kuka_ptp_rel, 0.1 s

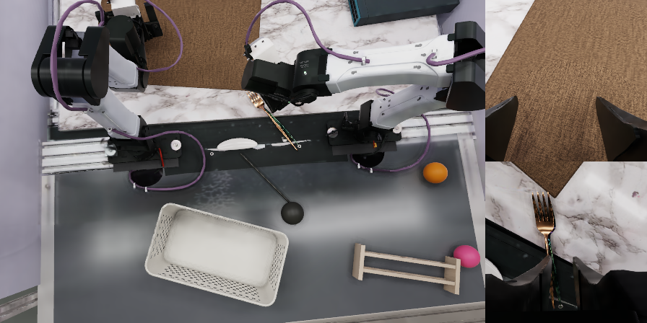R joints 78 79 52 -43 21 41, 94 -54 76, 40 21 -89, 53 -84 4, 24. L joints -6 96 14 68 -14 -2, 366 307 51, 96 13 -23, 13 -99 -3, 90. Camera -176 42 849, 14 -1 -99, -8 -100 0

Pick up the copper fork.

R: PTP_REL {A1 0.26, A2 0.43, A3 -0.21, A4 0.45, A5 -0.09, A6 0.12}
